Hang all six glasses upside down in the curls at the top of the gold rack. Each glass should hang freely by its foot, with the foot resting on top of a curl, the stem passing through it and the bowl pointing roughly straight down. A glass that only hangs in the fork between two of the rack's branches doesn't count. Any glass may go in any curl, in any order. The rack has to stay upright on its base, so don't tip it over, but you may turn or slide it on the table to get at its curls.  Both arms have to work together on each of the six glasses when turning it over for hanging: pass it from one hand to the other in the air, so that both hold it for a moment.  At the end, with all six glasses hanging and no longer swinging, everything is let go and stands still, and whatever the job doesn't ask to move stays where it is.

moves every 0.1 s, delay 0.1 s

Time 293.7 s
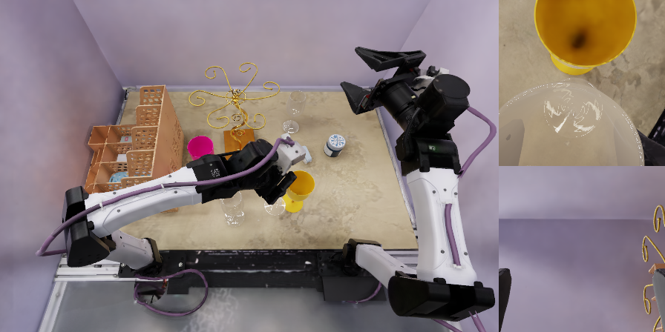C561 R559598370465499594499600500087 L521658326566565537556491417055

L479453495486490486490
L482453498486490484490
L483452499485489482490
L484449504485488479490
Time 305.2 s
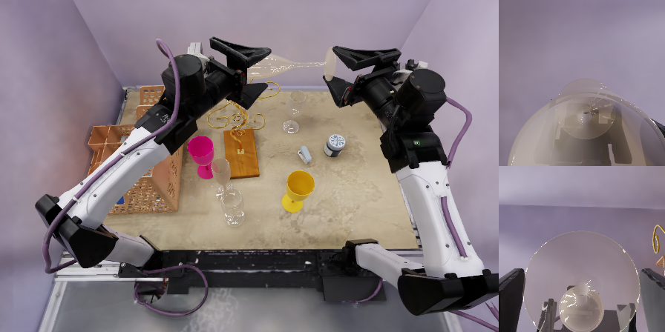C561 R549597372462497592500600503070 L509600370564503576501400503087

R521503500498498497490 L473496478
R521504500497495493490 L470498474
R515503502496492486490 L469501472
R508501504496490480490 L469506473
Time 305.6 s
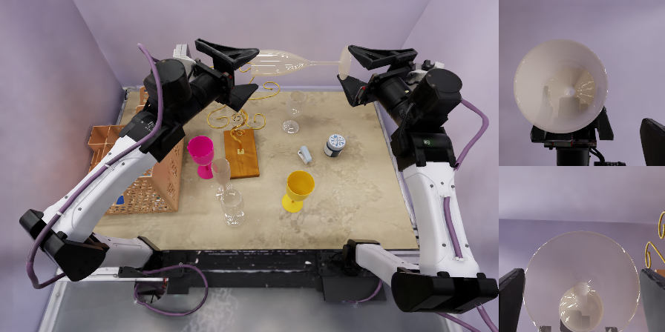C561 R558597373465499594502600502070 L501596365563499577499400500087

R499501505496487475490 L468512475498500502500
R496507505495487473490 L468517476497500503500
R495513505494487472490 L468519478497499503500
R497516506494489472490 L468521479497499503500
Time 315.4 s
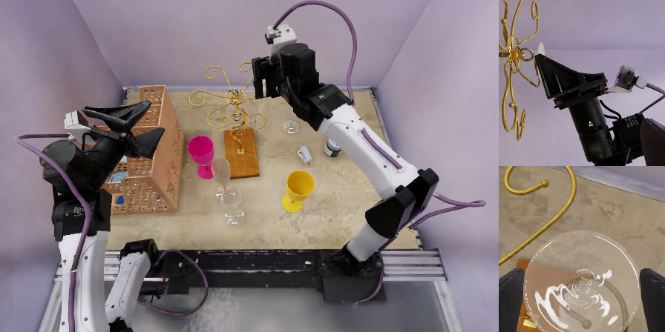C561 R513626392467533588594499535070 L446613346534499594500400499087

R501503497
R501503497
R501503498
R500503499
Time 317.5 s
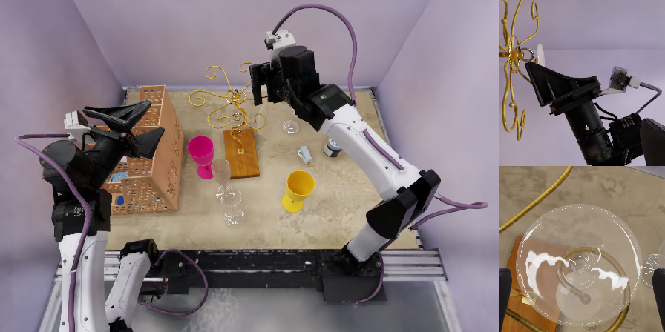C561 R514630389467540586593499536087 L446613346534499594500400499087

R495488507506500504500
R496485505505500503500
R498483502503500502500
R501478488
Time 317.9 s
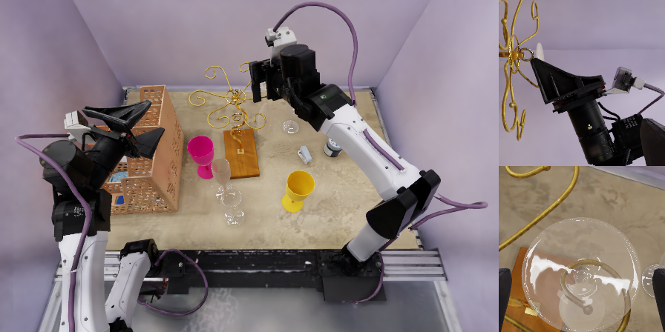C561 R513628390466536587593500536087 L446613346534499594500400499087

R504471476500498500500
R502481461497495498500
R502488449496492497500
R501491441496491497500
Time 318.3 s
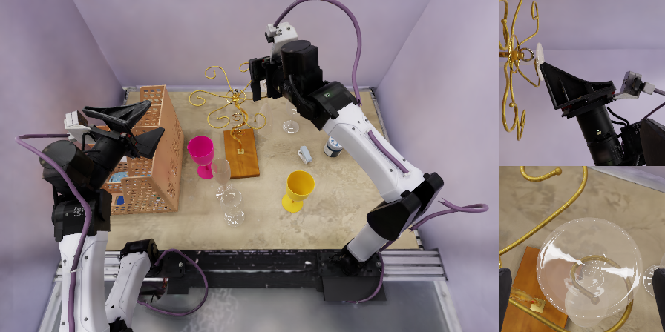C561 R512623386464536586592500539087 L446613346534499594500400499087

R503496454497493498500
R501507457495492496500
R499518459493491495500
R496526453492490493500
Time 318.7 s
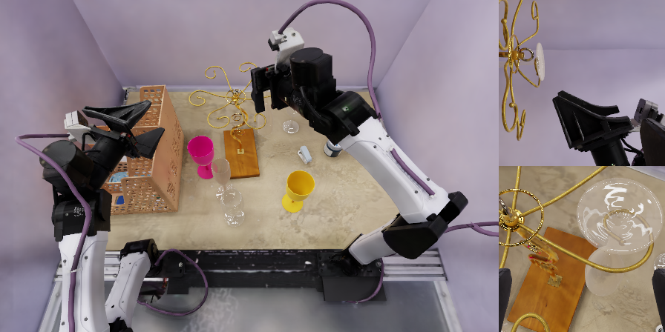C561 R512619373458536583589500545087 L446613346534499594500400499087

R497519460494491495500
R498515460495491496500
R498516460495491496500
R496524455494489495500
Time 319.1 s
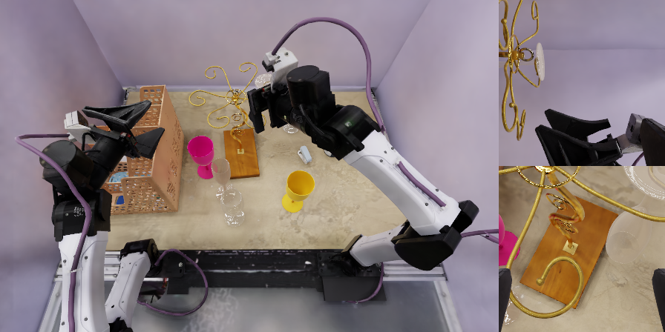C561 R510624362452542577585499553087 L446613346534499594500400499087

R497521463495491495500
R496523466495491495500
R495525467495491495500
R491532461494489494500
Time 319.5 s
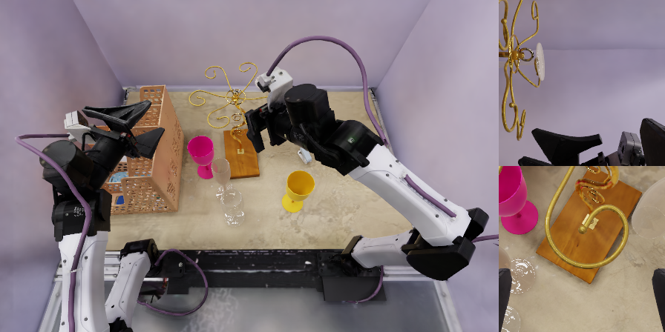C561 R508630352446546571579499561087 L446613346534499594500400499087

R493524469496491496500
R493523471496492496500
R492524472497492497500
R488529467496490496500
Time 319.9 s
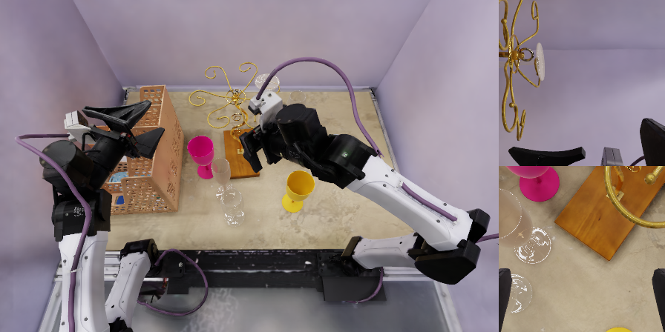C561 R505639343442552563573498568087 L446613346534499594500400499087

R490522474497492498500
R488520476497492499500
R487521476497492500500
R484526470497490499500
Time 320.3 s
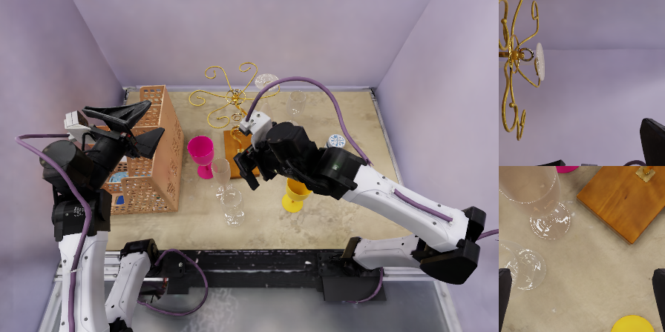C561 R502647335440557555566498575087 L446613346534499594500400499087

R488520475497492499500
R488519476497492500500
R488517479497493500500
R487521477497493500500
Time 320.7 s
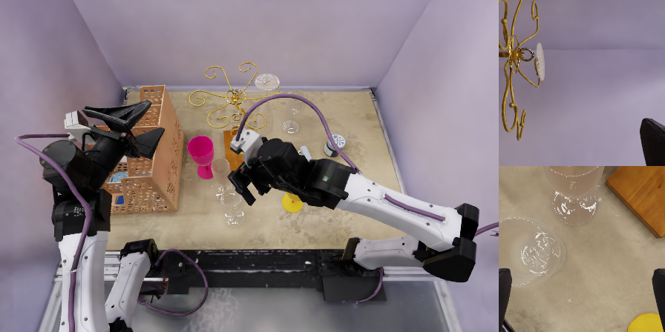C561 R498655327437561548559498581087 L446613346534499594500400499087

R488519478497493499500
R490516482497495500500
R492514486497496500500
R493514488497497499500
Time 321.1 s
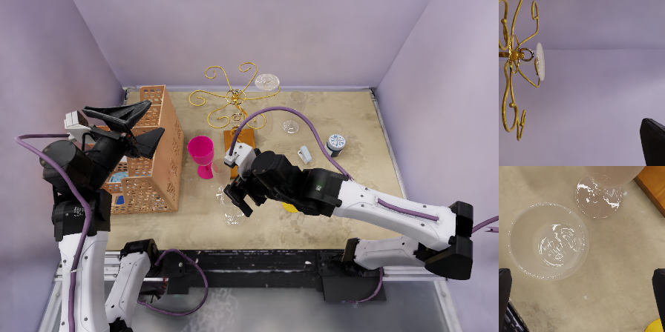C561 R495659322434562542553499585087 L446613346534499594500400499087

R494514489497497499500
R494513490497498499500
R495515490497498499500
R495515490497498498500
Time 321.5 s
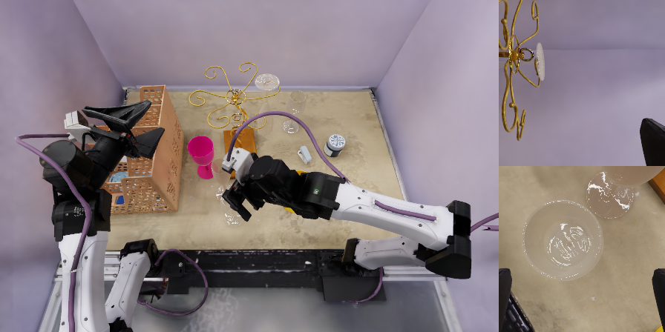C561 R494661319433562540550499586087 L446613346534499594500400499087

R495515490497498498500
R496512492497499498500
R497511494497500499500
R499509496
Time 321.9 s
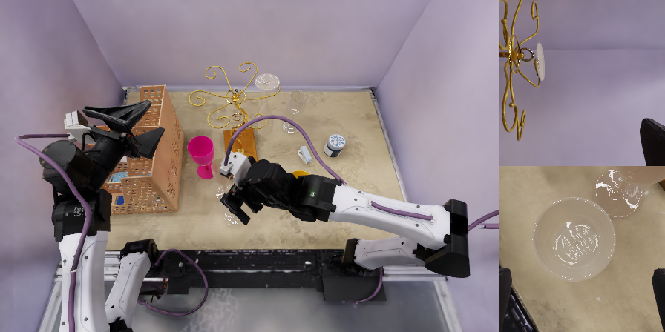C561 R493663318432563538548499587087 L446613346534499594500400499087

R499509496
R499508496
R499508496
R500507496
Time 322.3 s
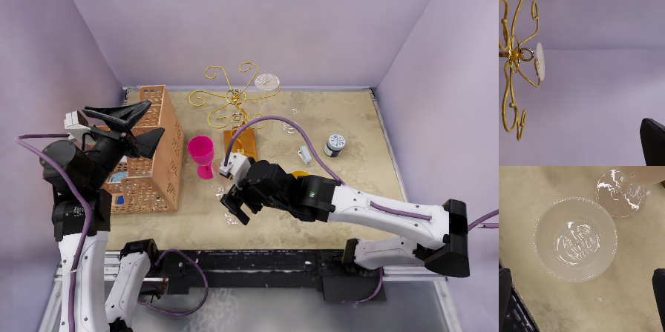C561 R492664318432563538549500587087 L446613346534499594500400499087

R500506497
R500503498
hold
hold
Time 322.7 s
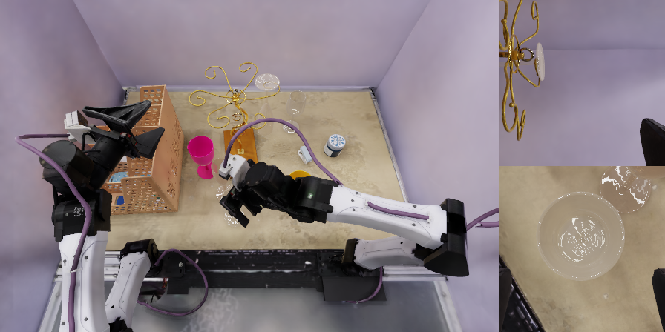C561 R492665317433564537549501587087 L446613346534499594500400499087

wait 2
R498509503501499499500
R495519505
R492527507
R491530510
R490524512
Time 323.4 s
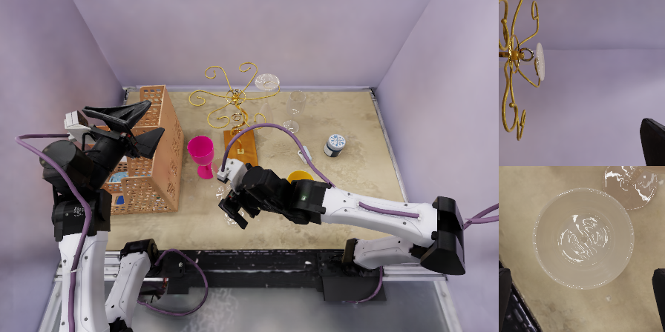C561 R491672317434566536549501587087 L446613346534499594500400499087

R489518513503500502500
R489514513503500502500
R490513513504500502500
R491513513504499502500
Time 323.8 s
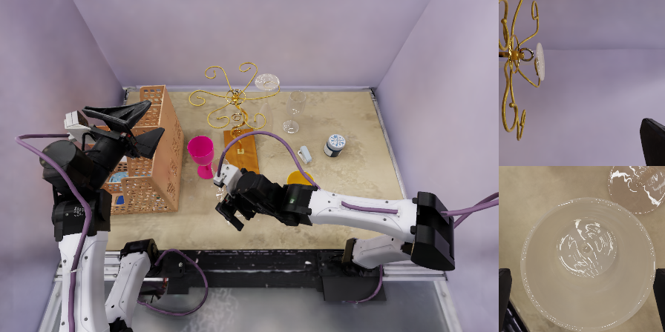C561 R489680318434567535548502587087 L446613346534499594500400499087

R493513512504499501500
R493511512503499501500
R493509511503499501500
R496505509503499501467
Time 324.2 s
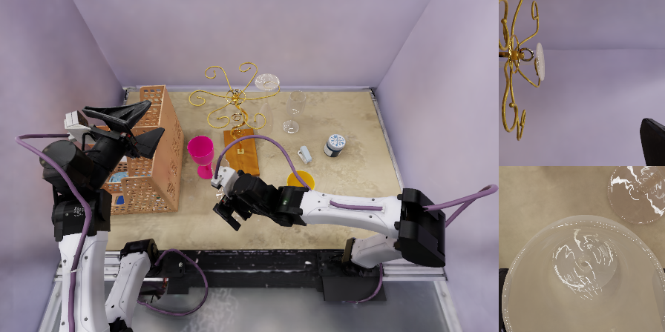C561 R486685319434567535548501588087 L446613346534499594500400499087

R498501507503500501467
R500498506503500501475
R501498506502500501486
R501498507502500501486
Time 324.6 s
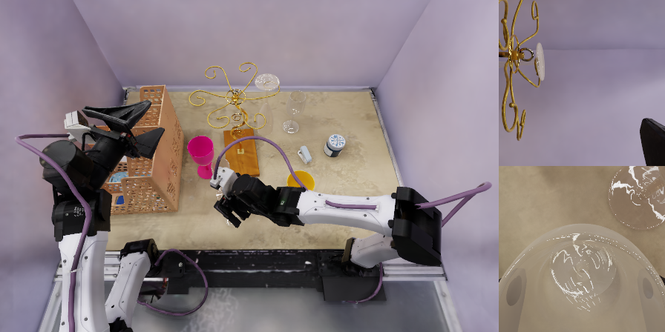C561 R485687320434566535548501588069 L446613346534499594500400499087

R501498506502500500486
R500497504
R499496502501500501490
R498495499
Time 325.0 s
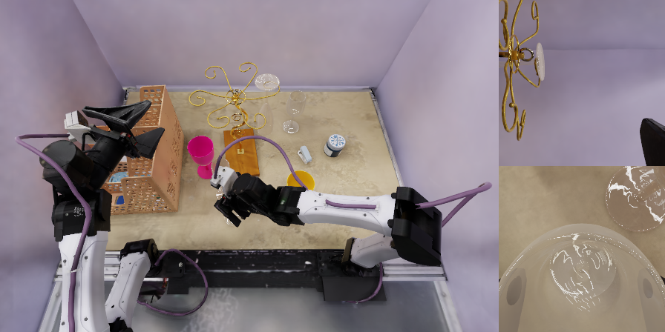C561 R485687320434566536548501588069 L446613346534499594500400499087

R497494498
R497487498
R498479500
R499461500
R499442500
R497422502500503507490
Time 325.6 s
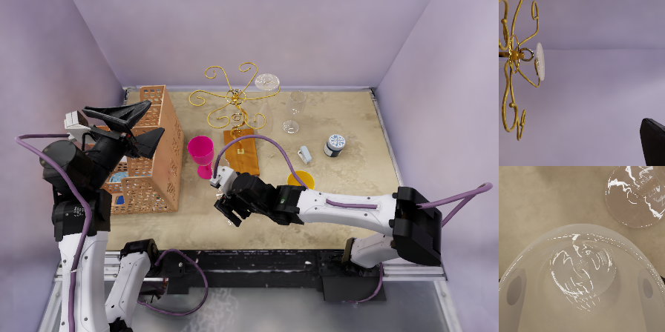C561 R486685320435567535548500588069 L446613346534499594500400499087

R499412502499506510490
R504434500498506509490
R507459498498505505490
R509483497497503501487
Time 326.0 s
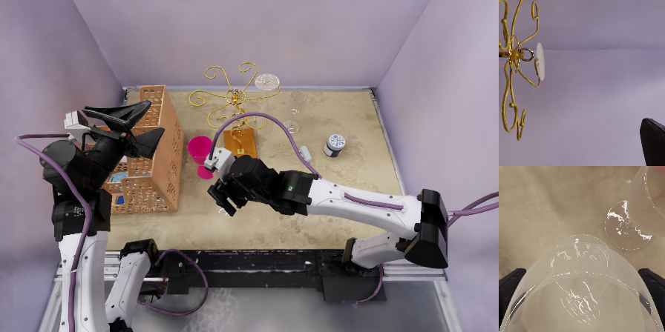C561 R482664321429560537549504587063 L446613346534499594500400499087

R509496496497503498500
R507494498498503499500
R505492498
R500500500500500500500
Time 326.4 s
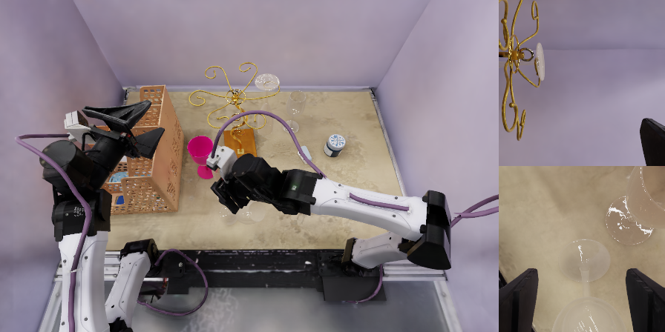C561 R484664321431562537550505586054 L446613346534499594500400499087

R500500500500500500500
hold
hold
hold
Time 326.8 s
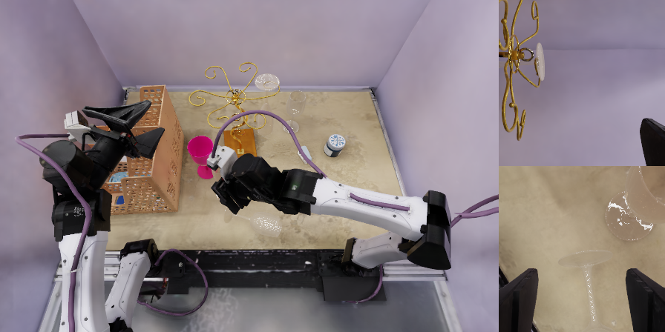C561 R484664321431563537551505586054 L446613346534499594500400499087

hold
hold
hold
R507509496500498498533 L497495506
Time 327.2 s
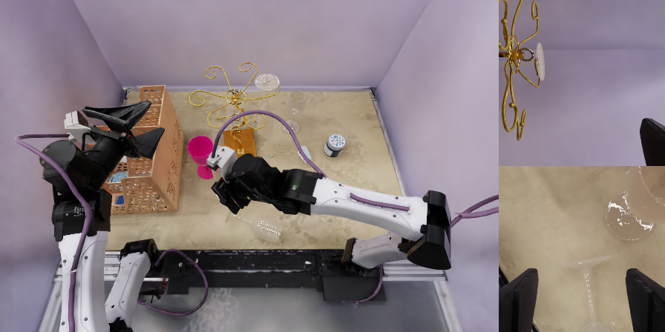C561 R484664321431563537551505586054 L446613346534499594500400499087

R515517491499497496533 L494491512
R525528486498495493524 L490485518
R530533482497493491500 L489477521501500500500
R529532482498492491500 L491471518503501501500
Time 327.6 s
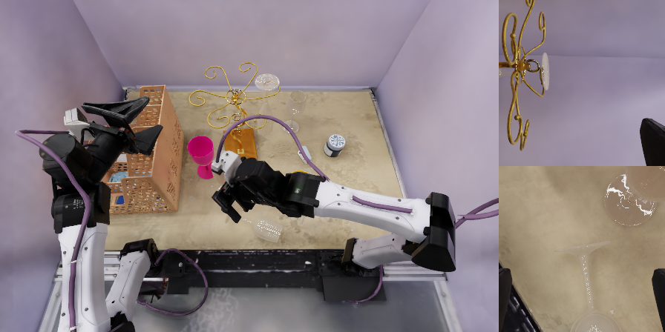C561 R489668319433566535550504586087 L443614350533503595499400503087

R529534481497491490500 L492468515505502501500
R531537480497491489500 L492468514505502501500
R532537480497491489500 L492470514505502501500
R532536480497491490500 L493471514505502501500
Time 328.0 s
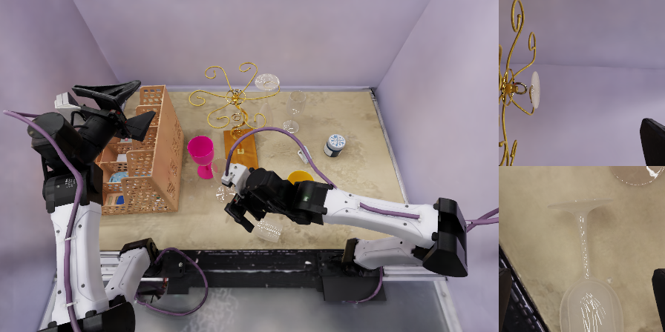C561 R497677314437571530546503589087 L439609357532503595498400504087

R530532483497492491500 L494473512505502501500
R526529485497493491500 L494475510504502501500
R523526486497493492500 L496475507504502501500
R519522489497494493500 L498476504505502501500
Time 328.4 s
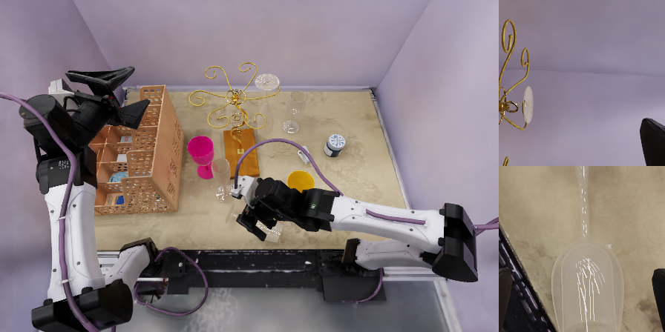C561 R505684310440576526541501591087 L435606363532504595498400505087

R518520490498495494500 L499480503504502501500
R516517492498496495500 L499484503503502501500
R515516493498496495500 L498484503504502501500
R514515494498496495500 L499484502504501501500
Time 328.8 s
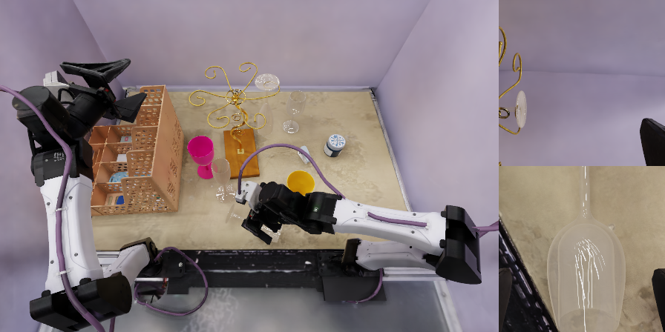C561 R508688308443578524539501592087 L434603365533503594498400504087

R513514494498496495500 L499484501504501501500
R514515494498496495500 L499482501504501501500
R514515493498496495500 L499481501504501501500
R513513494498497495500 L500484500504501501500
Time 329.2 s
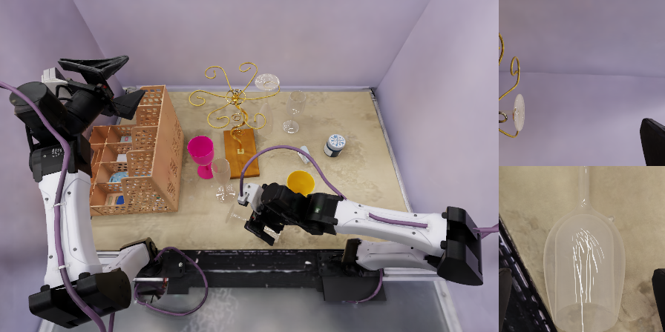C561 R510690308443579523538500592087 L433602366533503594498400504087

R510511495498497496500 L501487499503501501500
R508509495498497496500 L502488498503501501500
R508509495498498497500 L502488498503501501500
R508509495498498497500 L502488498503501501500
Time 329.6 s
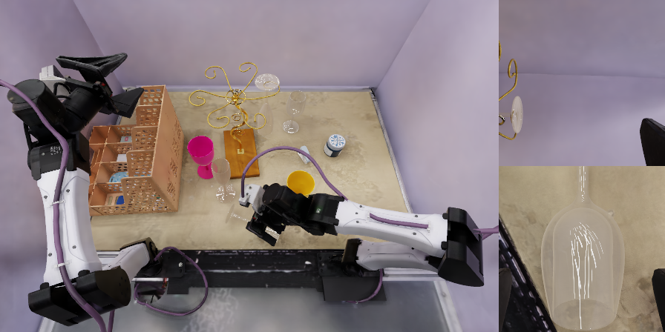C561 R511690308444580523538500593087 L433601367533503594498400503087

R508509495498498497500 L502490498
R507508496498498497500 L501494498
R504505497499498497500 L501498499
R502503498
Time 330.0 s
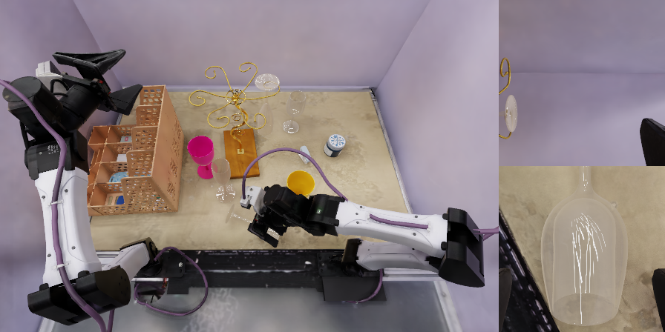C561 R513692307445581521536501593087 L433598366533501594499400501087

R501502499
hold
hold
hold
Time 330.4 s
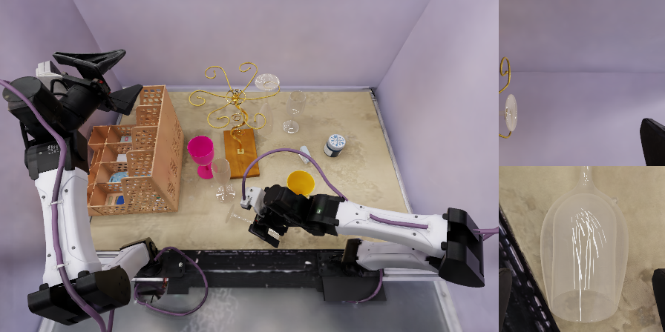C561 R513692307446582520536500593087 L433598366534501594499400501087

R500503502500502501500 L494500498
R500504504501504503500 L489500496
R501517504500504501500 L481500492
R498526504500503501500 L477500490
R495526505500503502500 L493500495
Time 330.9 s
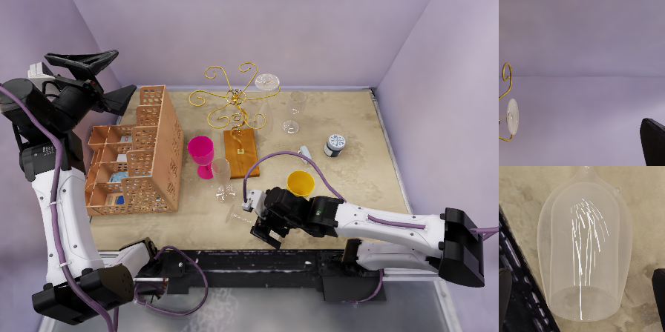C561 R515697306448583520536500593087 L429598365532500595499400501087

R492525505500503503500 L510500500500503499500
R490519506501503504500 L522501505500504499500
R488514507502503506500 L521501507
R488513507502503506500 L512501507
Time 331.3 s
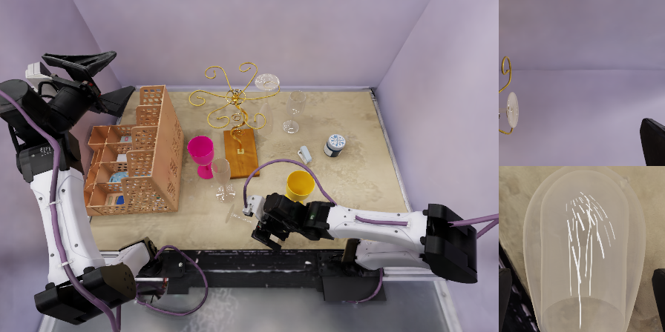C561 R517706306450585519536501593087 L431598365536500593500400500087

R490513506502502506500 L506502507499497499500
R490512506501502505500 L502502506499497499500
R490510506501502505500 L500502505499497499500
R490505506501502505467 L499502504
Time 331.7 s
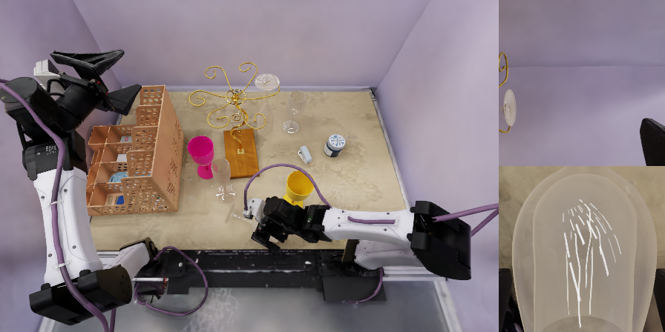C561 R516711306450584519536501593087 L433598366536499593500400499087

R491501505502502505467 L499502503
R492498505502502504476 L499503503
R492497505501502504486 L500502503
R493497504501502504486 L500502503
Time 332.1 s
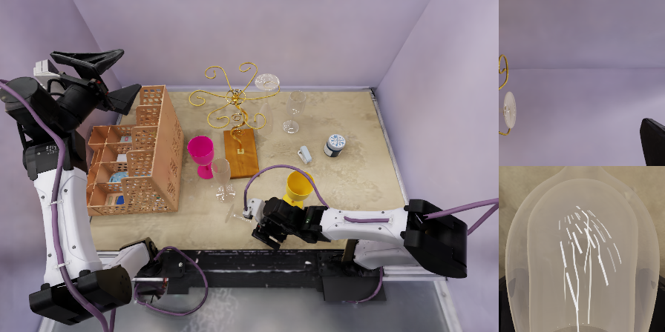C561 R516713306449584519536501593069 L433598366535499594500400499087

R493497504501502504486 L500502502
R493496503501502503490 L499502501
R494495502501501503490 L499502500
R495493501 L500502500
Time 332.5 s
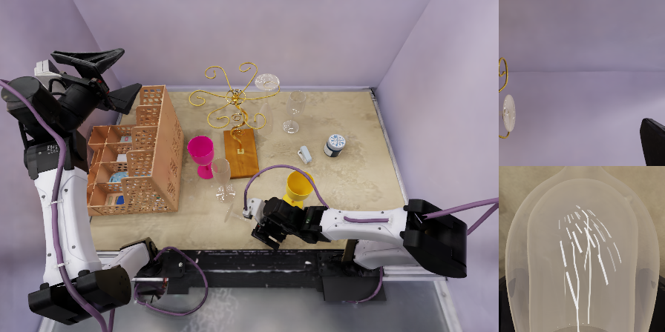C561 R515713307448583520537501593069 L433598366534499594499400500087

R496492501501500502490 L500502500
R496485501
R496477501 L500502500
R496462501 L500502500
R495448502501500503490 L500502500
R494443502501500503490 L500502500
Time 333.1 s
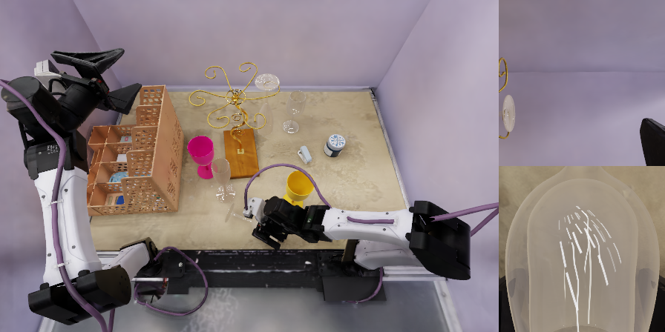C561 R515709306448583520537501593069 L433598366534499594499400500087

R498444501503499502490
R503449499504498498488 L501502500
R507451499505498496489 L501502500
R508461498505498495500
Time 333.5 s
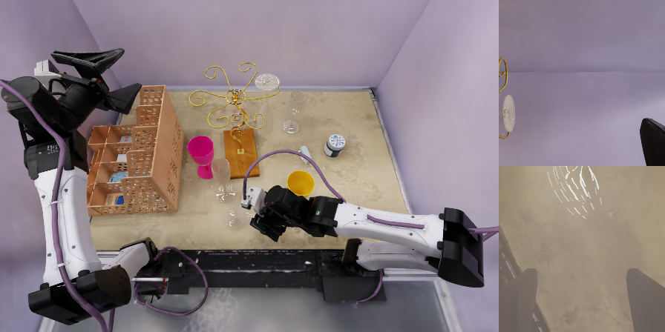C561 R512692308443579522537500593055 L433598366534499594499400500087

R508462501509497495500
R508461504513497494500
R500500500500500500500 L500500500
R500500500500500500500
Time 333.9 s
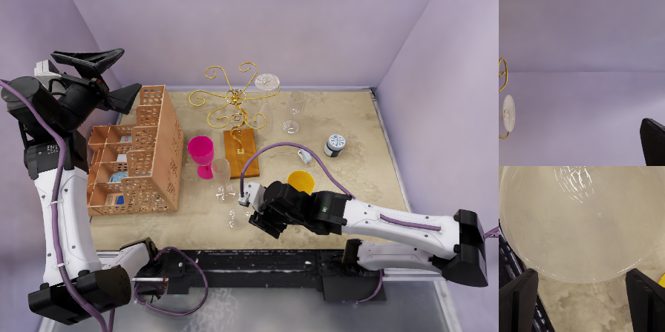C561 R511682308443578526534494594054 L433598366534499594499400500087

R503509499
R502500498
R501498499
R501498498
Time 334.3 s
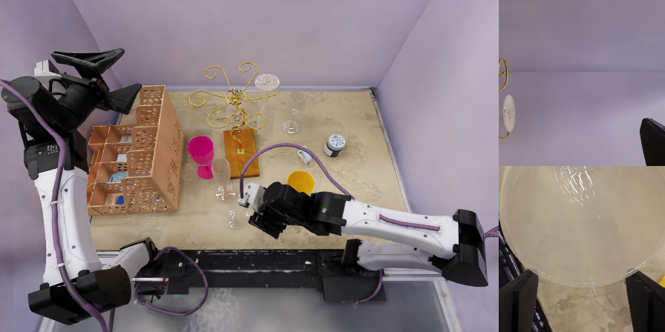C561 R511684308443578526534494594054 L433598366534500594499400500087

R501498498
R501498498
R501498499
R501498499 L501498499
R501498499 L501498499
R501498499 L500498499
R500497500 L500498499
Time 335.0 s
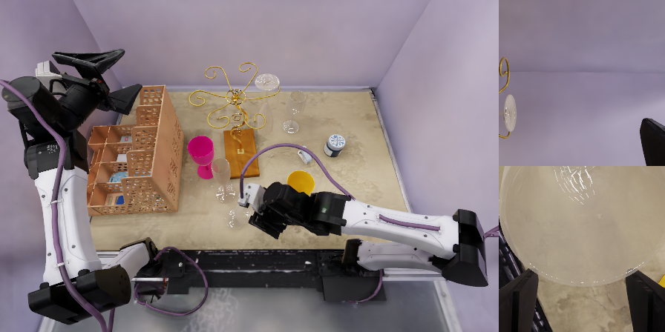C561 R511684308444578526534494594054 L433598367534500594499400501087

R500497500 L500498499
R499497501 L501498499
R499498500 L501498499
L500498499
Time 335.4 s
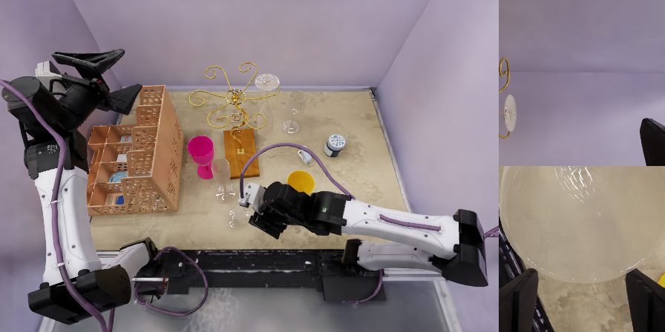C561 R511684308444579526534494594054 L433598367534500594499400501087

L500498499
L500498499
L501498500
L500498500
L500498499
L500498499
R497499501500500500486 L500498499
R495499502500500500486
R491499503500500500490
R489502504
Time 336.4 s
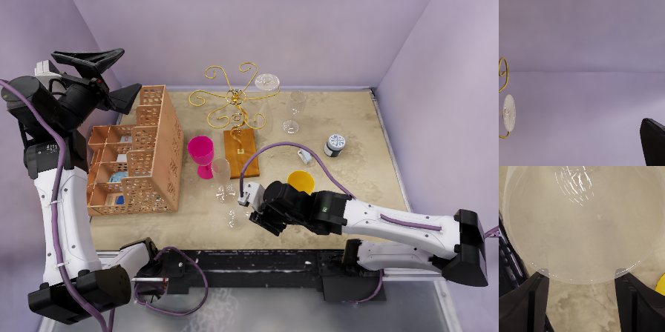C561 R511682308443578526535494594040 L433598366534500594499400500087

R487504504
R486504504
R484502505
R483501505
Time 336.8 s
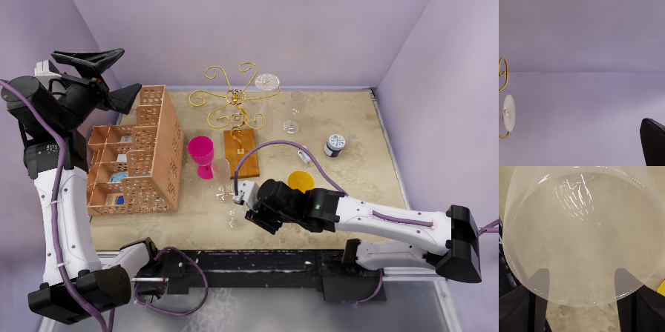C561 R508683309445579525535494594040 L433598366534500594499400500087

R481500505
R481500505
R484500503
R486501503
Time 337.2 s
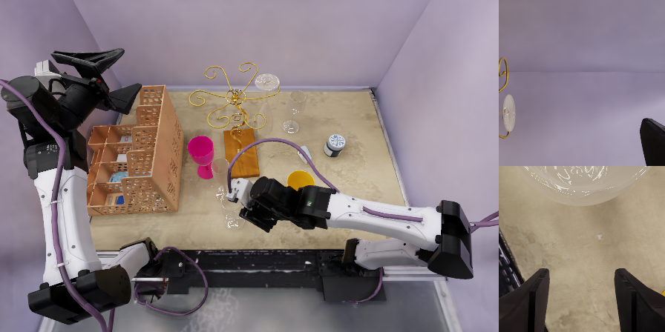C561 R504683311445580525535495594040 L433598366534500594499400500087

R487501502
R486501503
R485501503
R485501503
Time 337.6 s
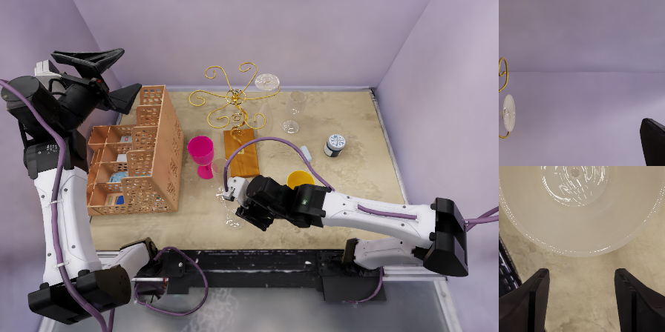C561 R502683311445580525535495594040 L433598366534500594499400500087

R488501502
R490501501
R493501500
R493501500
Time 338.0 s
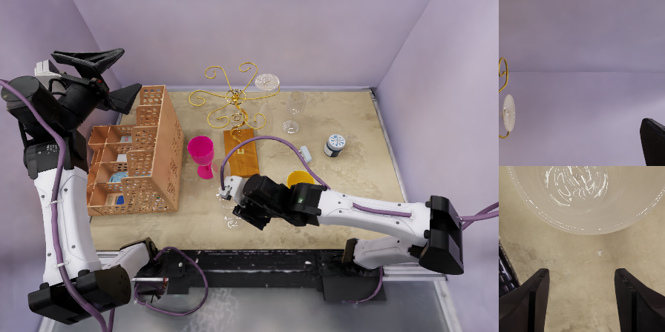C561 R501683312445579525535495594040 L433598366534500594499400500087

R493501500
R493501500
R494501500
R496501500
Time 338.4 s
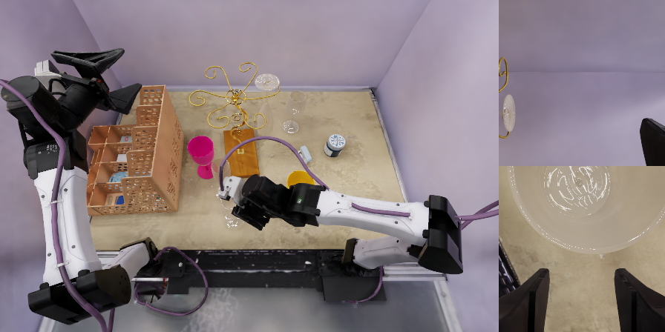C561 R500683312444579525534495594040 L433598366534500594499400500087

hold
hold
hold
R502501501
